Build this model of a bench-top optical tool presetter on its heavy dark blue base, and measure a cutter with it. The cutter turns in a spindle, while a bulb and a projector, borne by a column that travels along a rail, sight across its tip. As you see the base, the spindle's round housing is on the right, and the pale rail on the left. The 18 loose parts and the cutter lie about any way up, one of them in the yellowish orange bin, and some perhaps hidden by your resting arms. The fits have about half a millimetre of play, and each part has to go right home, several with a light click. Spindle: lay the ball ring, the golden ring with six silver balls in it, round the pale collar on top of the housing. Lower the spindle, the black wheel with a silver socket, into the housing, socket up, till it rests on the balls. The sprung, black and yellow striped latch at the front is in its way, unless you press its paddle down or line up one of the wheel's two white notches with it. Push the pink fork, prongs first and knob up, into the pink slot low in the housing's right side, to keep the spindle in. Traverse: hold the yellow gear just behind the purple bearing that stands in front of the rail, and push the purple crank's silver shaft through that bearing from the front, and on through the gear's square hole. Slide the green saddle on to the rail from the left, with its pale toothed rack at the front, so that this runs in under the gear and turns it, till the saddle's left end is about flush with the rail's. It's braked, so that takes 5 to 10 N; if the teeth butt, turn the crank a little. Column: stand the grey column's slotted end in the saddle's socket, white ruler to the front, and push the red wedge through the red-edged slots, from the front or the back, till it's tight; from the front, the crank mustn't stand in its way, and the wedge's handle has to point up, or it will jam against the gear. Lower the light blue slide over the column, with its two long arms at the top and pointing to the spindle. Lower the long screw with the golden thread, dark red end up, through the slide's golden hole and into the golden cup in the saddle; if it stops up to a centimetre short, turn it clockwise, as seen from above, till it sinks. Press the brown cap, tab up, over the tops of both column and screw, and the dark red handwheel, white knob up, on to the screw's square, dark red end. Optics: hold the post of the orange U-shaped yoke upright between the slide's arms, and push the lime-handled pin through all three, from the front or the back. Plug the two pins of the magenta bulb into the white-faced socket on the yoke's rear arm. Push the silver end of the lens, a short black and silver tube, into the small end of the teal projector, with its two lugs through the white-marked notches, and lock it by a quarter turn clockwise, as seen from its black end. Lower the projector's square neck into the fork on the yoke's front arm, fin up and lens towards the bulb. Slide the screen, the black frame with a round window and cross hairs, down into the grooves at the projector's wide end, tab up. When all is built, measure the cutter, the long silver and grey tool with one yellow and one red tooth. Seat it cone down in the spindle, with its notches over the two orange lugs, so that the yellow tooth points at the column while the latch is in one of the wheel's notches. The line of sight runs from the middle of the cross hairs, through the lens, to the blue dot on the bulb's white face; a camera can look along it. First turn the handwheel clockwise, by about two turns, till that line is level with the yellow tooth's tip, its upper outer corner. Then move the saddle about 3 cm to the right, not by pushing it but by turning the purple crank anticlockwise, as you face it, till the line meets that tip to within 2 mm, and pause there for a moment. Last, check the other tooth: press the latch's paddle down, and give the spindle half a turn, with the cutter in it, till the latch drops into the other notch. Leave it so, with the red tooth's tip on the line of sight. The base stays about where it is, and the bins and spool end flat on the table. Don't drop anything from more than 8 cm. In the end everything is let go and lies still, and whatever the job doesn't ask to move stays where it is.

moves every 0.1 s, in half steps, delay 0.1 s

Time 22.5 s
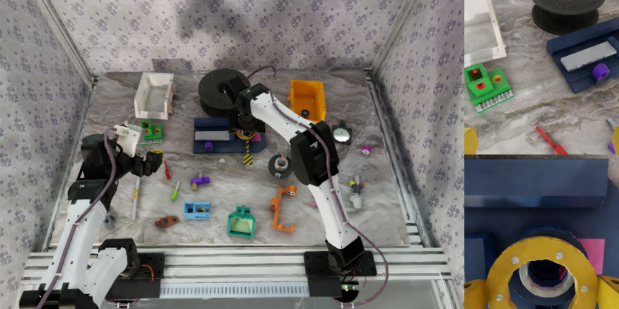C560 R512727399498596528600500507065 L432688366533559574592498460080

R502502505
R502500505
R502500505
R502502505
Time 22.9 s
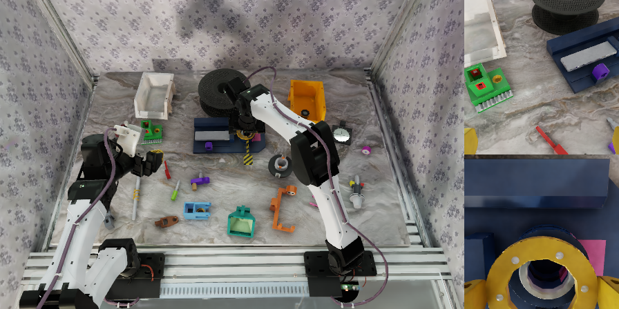C560 R512727400497596528600501507065 L432688366533559574592498460080

R502502505
R502500505
R502500505
R502500505
R502500505
R502500505
R502500505
R502500505
R502500505
R502500505
R503504507501500497490
R506506508
R506506508
R506504508
R506506508
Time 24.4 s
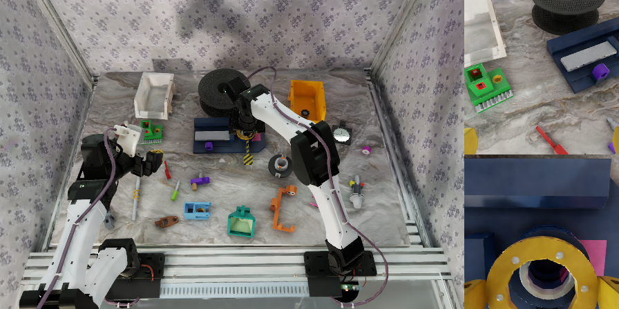C560 R512727400497596528600501508065 L432688366533559574592498460080

R506504508
R506504508
R506504508
R506504508
R505504506
R505500502
R500486500
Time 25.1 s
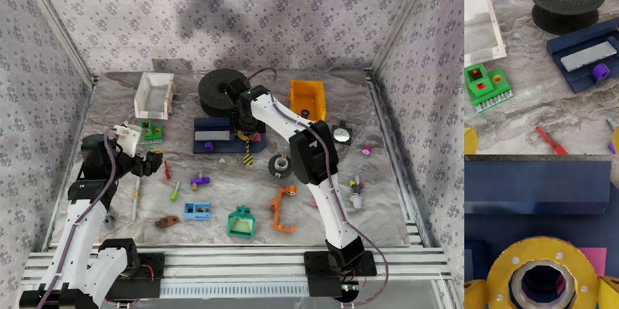C560 R513730401498596528600500507065 L432688366533559574592498460080

R497480499
R499480498
R499480498
R499482498
R500482500
R503482501
R503482501
R501484502
R501484502
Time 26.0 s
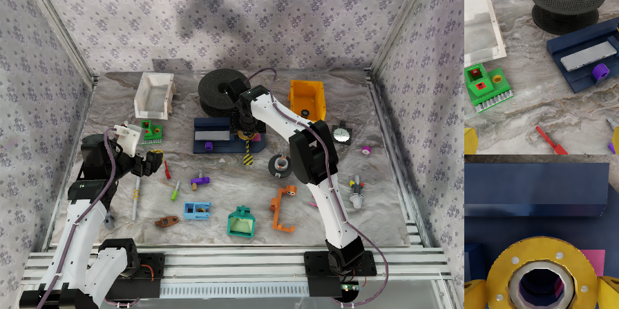C560 R513730401498596528600500507065 L432688366533559574592498460080

R501484502
R501486502
R497492497
R496498495
R496502495
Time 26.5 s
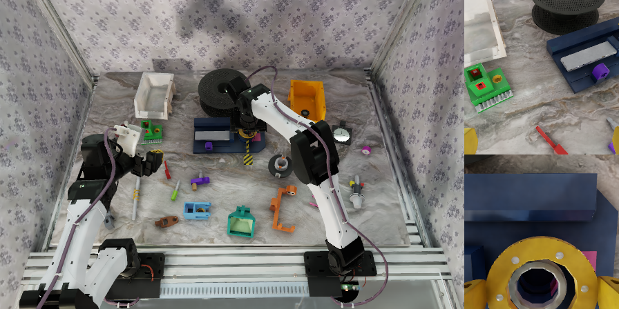C560 R514728402499595530600499506065 L432688366533559574592498460080

R496504495
R496504495
R496504495
R496504495
R492506493
R491508491
R492510488
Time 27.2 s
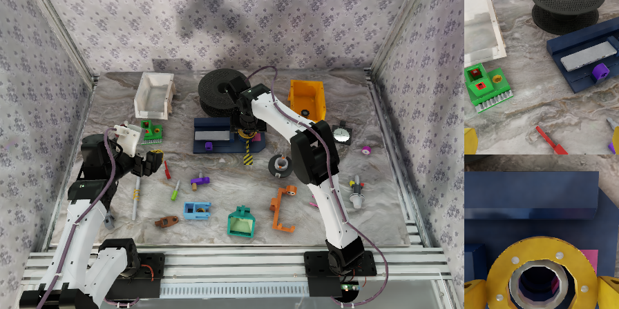C560 R513728401499595530600499506065 L432688366533559574592498460080

R492512486496498502490
R493514484
R493514485
R495514485
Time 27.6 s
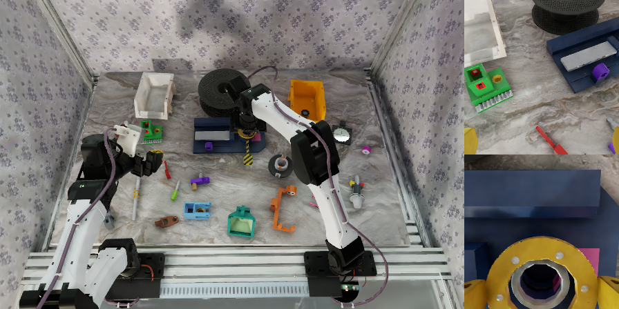C560 R513728401498596529600500507065 L432688366533559574592498460080

R494514487
R496514486
R494510492
R496506495
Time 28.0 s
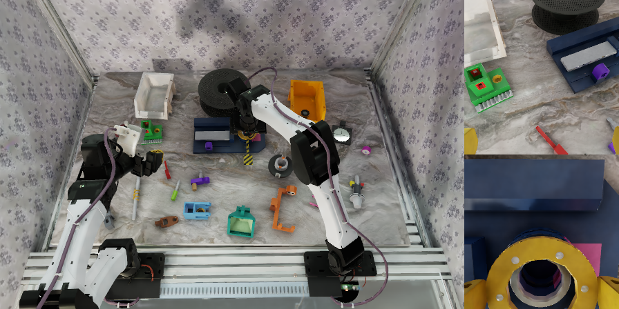C560 R513729400498596528600500507065 L432688366533559574592498460080

R496504495
R496504495
R497504497
R497504497
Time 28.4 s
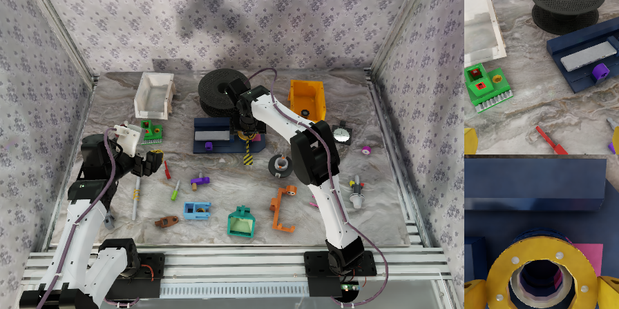C560 R513729400498596529600500507065 L432688366533559574592498460080

R498504496
R498504496
R498504496
R501504497
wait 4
R503500503
R506496508
R506496508
R506496508
R506496508
R506496508
R506496508
R506496508
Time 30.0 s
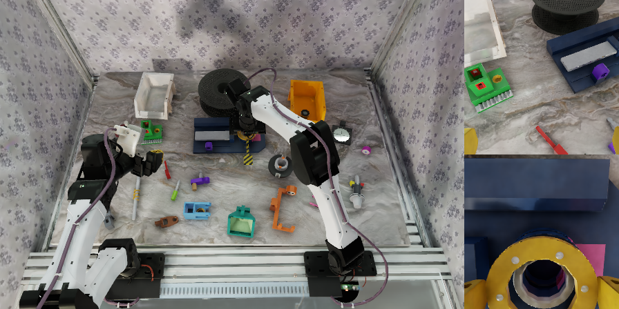C560 R513729400498596529600500508065 L432688366533559574592498460080

R506500508
R506504508
R505506506
R504508505
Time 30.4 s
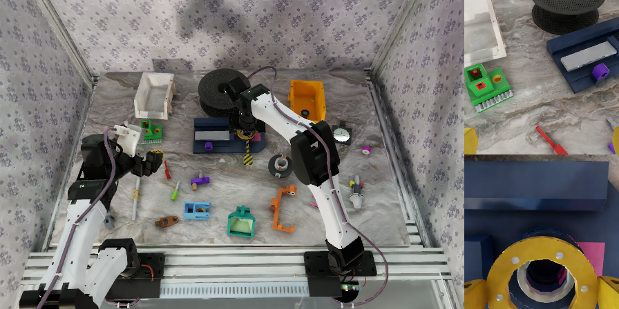C560 R512727400497596529600501508065 L432688366533559574592498460080

R502508504
R502508504
R502508504
R502508504
R502506504
R502504504
hold
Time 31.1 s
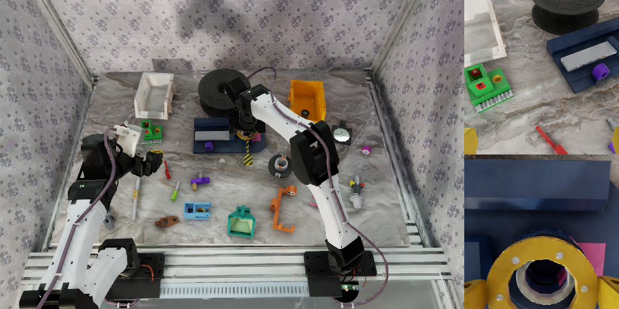C560 R512728400497596528600500508065 L432688366533559574592498460080

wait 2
R501500502
R501504502
R500506500
R500510500
R501510502
R500510500
R501508502
R500510500
R500510500
R500510500
R500510500
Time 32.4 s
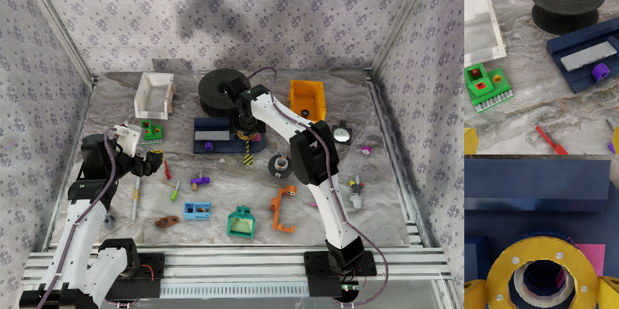C560 R513729400498596528600500508065 L432688366533559574592498460080

R500508500
R500504500
hold
hold
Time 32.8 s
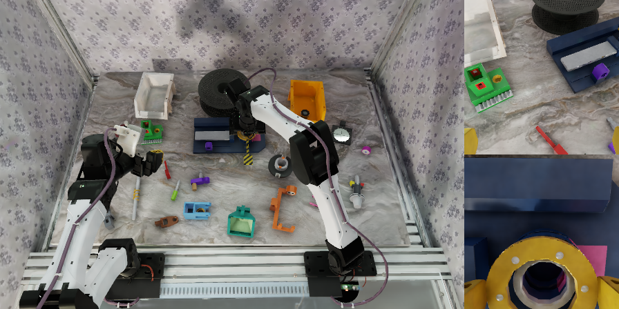C560 R512730400497596528600500508065 L432688366533559574592498460080

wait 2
R500506500
R500508500
R500512500
R501514497
R501514497
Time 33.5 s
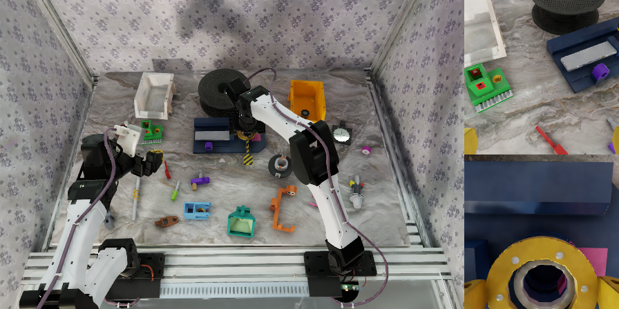C560 R513731401498596529600500508065 L432688366533559574592498460080

R497506497
R496504495
R496504495
R496504495
R496504495
R498504496
R498504496
R498504496
R498504496
R499504498
R501502497497500499525
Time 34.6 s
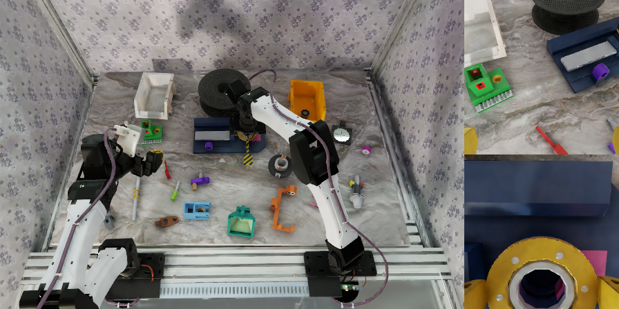C560 R513731401498596529600500508065 L432688366533559574592498460080

R501502497497500499525
R501500497497500499517
R498496501
R496496500
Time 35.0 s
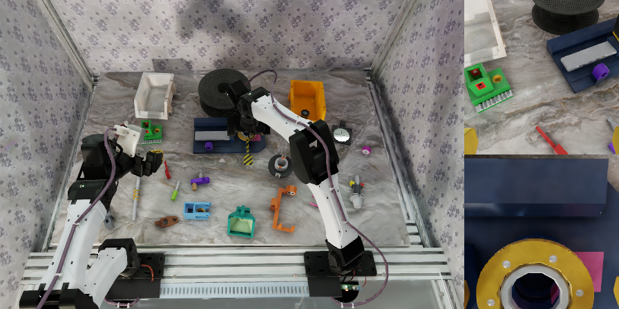C560 R514732401499596528600499507088 L432688366533559574592498460080

R496496500
R495488498503500501500
R494480496
R495470494
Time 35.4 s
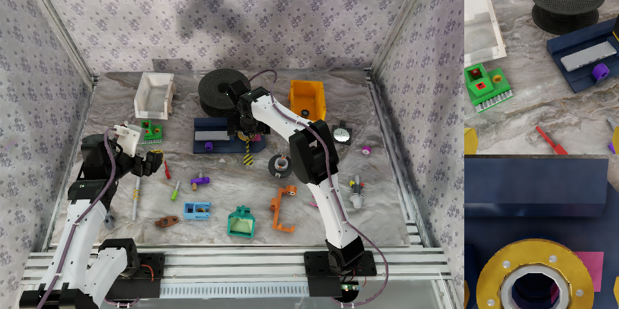C560 R514732401499596528600499507089 L432688366533559574592498460080

R494460492
R495446489
R494432487
R508420479507500501496
R520408471507504501500
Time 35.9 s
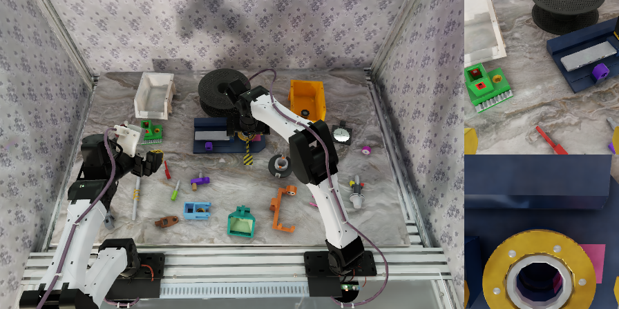C560 R513730399499597526600499508088 L432688366533559574592498460080

R538404452508506503493
R552404435510508502495
R555416433510510502500
R552426441512512503494
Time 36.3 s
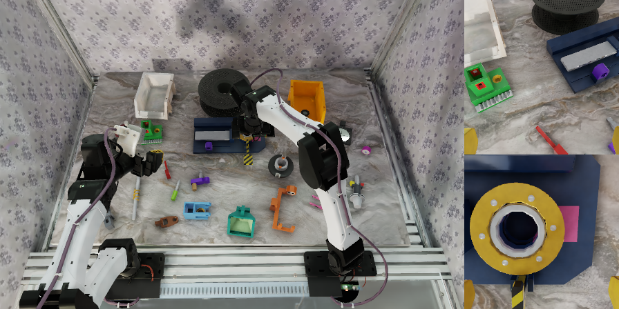C560 R520722389500597524600498507082 L432688366533559574592498460080

R555438442512512503494
R556446444514512502500
R556448448517514503495
R555450453520514504495
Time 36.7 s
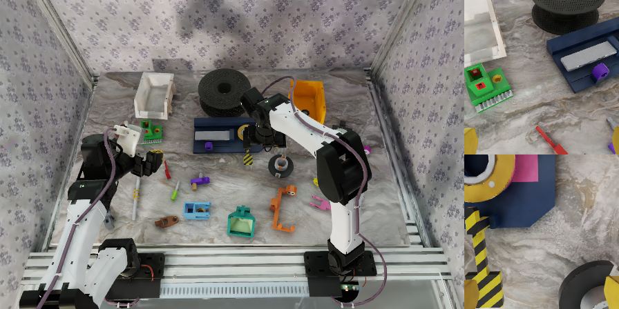C560 R528719377502598522600497504074 L432688366533559574592498460080

R555456457520514504500
R540460477519512502500
R534464487519512502495
R533472490519510502495
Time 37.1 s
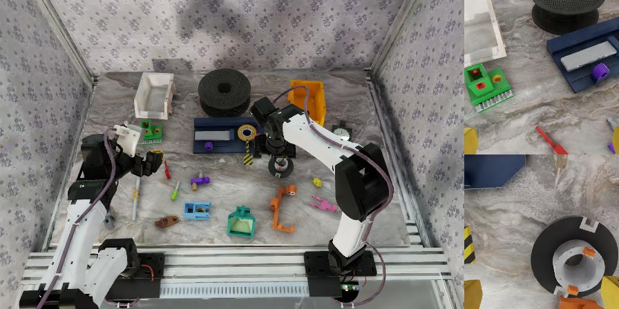C560 R533717369502597523600498501070 L432688366533559574592498460080

R538476483518510501500
R536472488518510501500
R530468497521510502500
R526474504521510502495
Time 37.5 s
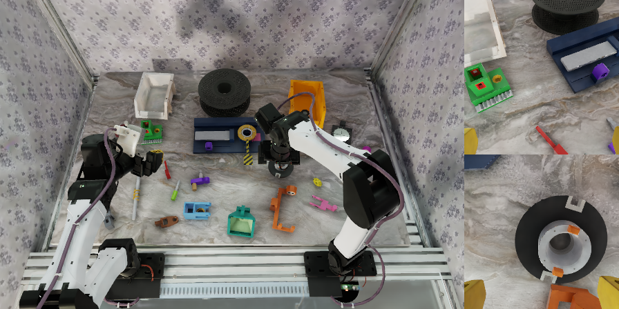C560 R536718364502597522600498500068 L432688366533559574592498460080

R524480504518510501495
R523482507518510501500
R523484507518510501500
R523482507519510502500
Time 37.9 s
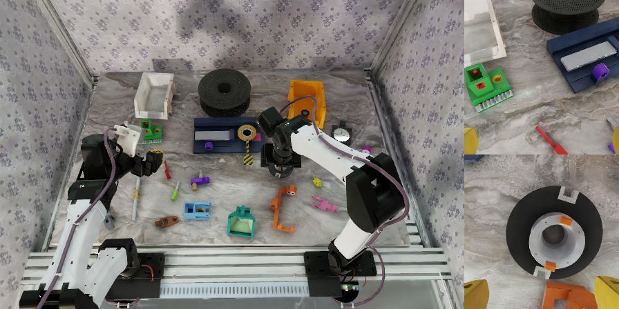C560 R538720362503597522600497499064 L432688366533559574592498460080

R520476511519510502500
R517472514519508502500
R516470517519508502500
R516472515518508501500
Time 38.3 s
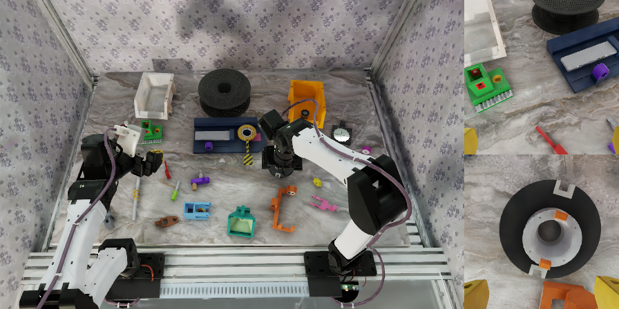C560 R538721361503597523600498499064 L432688366533559574592498460080

R517472514518508501500
R516472515518508501500
R513474514516506501500
R507482510511504499500
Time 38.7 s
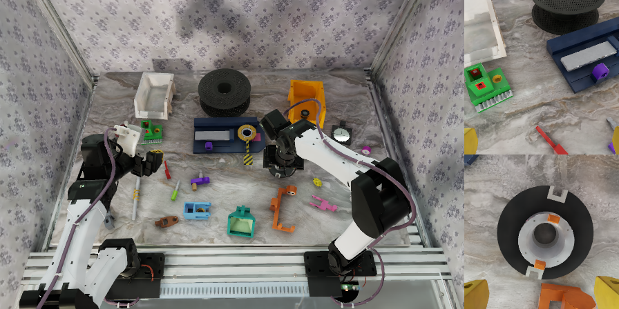C560 R540718363502596528600498497064 L432688366533559574592498460080

R504494505
hold
hold
hold
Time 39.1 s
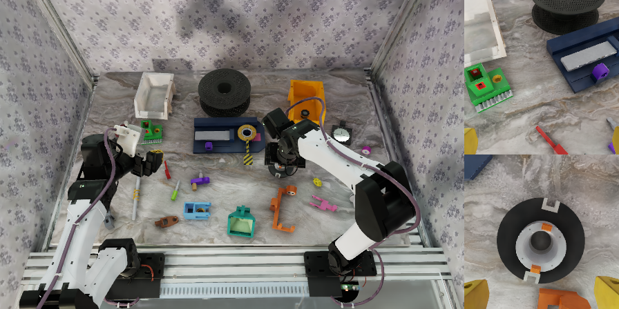C560 R540717363503595531600498495064 L432688366533559574592498460080

hold
R498522505497500503500
R498536510
R498538510
R494540511
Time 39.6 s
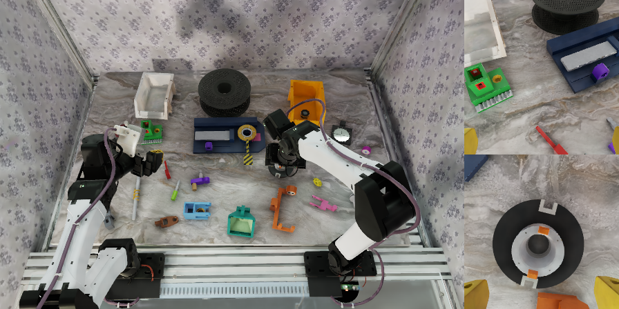C560 R541720364503595532600498494064 L432688366533559574592498460080

R491542513495498504500
R492542510495498502500
R492534506495496502500
R491530504495496502500
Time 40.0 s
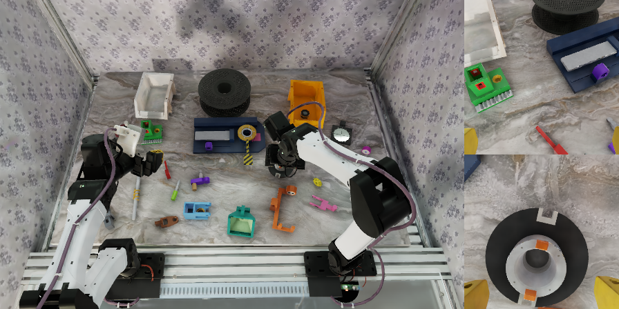C560 R541723366504595532600499493064 L432688366533559574592498460080

R491530504495496502500
R493534503493496503500
R495536502492496501500
R495534502492496501500
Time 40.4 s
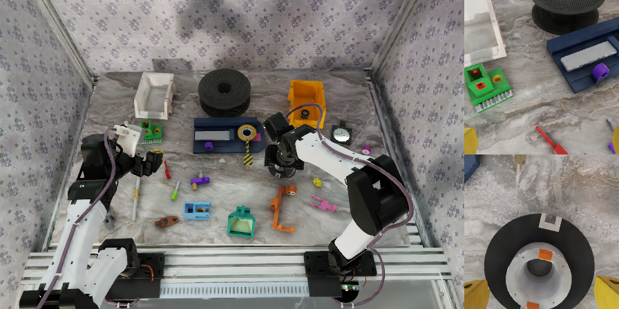C560 R541726367503595532600499492064 L432688366533559574592498460080

R492528501493494503500
R491522500495494502500
R492520497495494502500
R491518495492494501500
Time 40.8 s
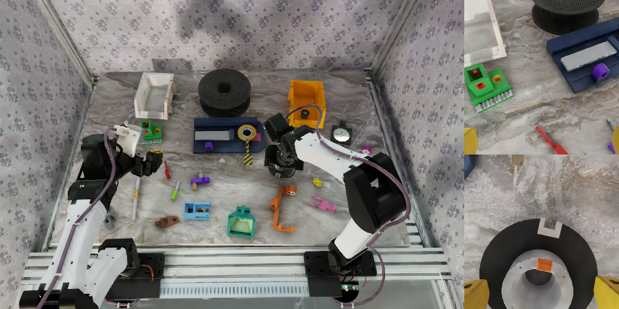C560 R541727367503595532600499492064 L432688366533559574592498460080

R493518494492494501500
R493516494492494501500
R494514496494494501500
R495508498
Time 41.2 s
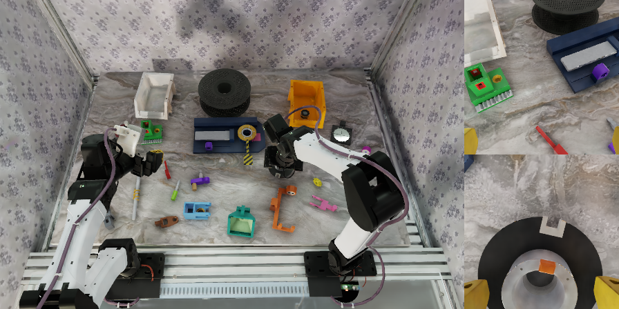C560 R540729367503595530600499493064 L432688366533559574592498460080

hold
hold
hold
hold
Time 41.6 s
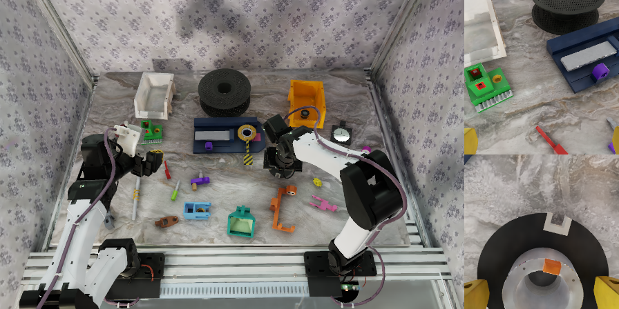C560 R540729366502596529600500495064 L432688366533559574592498460080

hold
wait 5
R499498503500502500484
R499498503501502502484
R499496503501502502492
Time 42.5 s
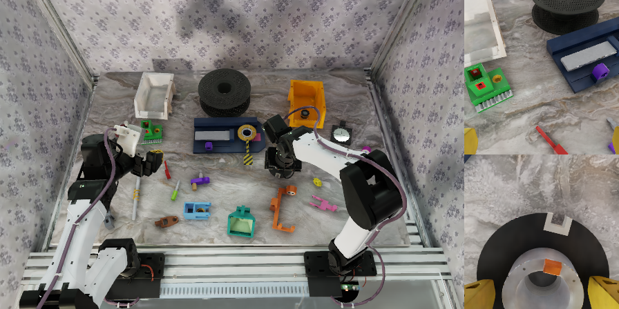C560 R540730366502596529600499495048 L432688366533559574592498460080

R499496503
R499496503
R499496503
R498496501501500502481
R498496501501500502481
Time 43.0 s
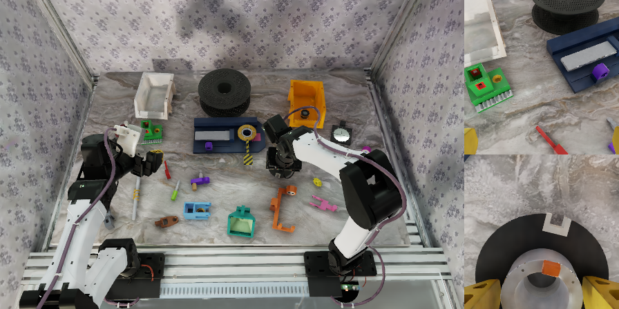C560 R540730366502596529600500495041 L432688366533559574592498460080

R498496501502500499489
R498496501502500499489
R498496501502500499489
R498496501
R498496501
R499496503
R501496502
R501496502
R501496502
R502496504
R502496504
R503498501
hold
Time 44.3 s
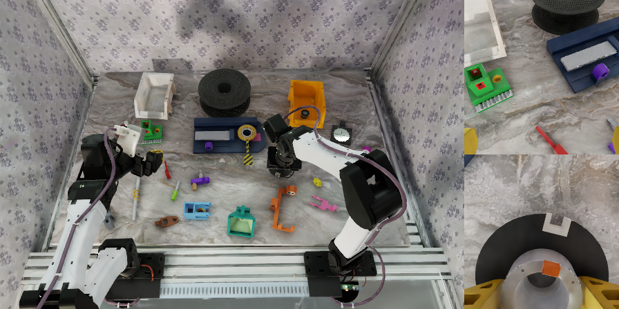C560 R540729367502596529600500495042 L432688366533559574592498460080

hold
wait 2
R504492498 L523508503496496502500
R504484498 L547514503492492501500
R501474497 L568524504489484501500
